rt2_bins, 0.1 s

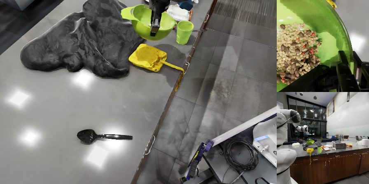R 525 324 261, 4 8 -100, -87 49 1, 6. Camera 36 618 746, 47 -21 -86, -43 -90 -1

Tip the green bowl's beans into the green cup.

0 134 119 130 132 127 131 254
